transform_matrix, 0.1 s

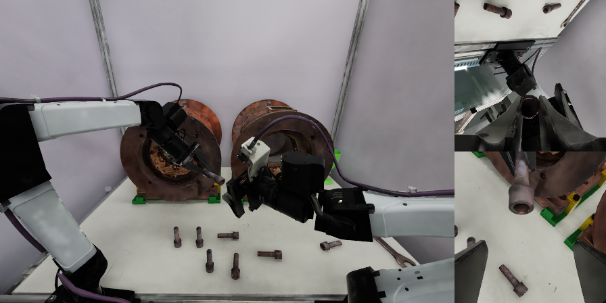R 179 -27 233, 66 75 -8, 74 -62 27, 75. L 236 60 241, 14 -65 -74, 61 -54 59, 14. Camera -238 -42 500, 93 8 -37, 9 -100 0
right matrix: -0.152 0.737 0.658 0.179 0.230 -0.622 0.749 -0.027 0.961 0.265 -0.075 0.233; gripper: 0.075
left matrix: 0.783 0.606 0.142 0.236 0.535 -0.538 -0.652 0.060 -0.319 0.586 -0.745 0.241; gripper: 0.014

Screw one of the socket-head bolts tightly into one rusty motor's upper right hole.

right matrix: -0.185 0.740 0.647 0.177 0.187 -0.620 0.762 -0.022 0.965 0.262 -0.023 0.253; gripper: 0.074
left matrix: 0.795 0.599 0.098 0.237 0.464 -0.496 -0.734 0.049 -0.391 0.629 -0.672 0.249; gripper: 0.000
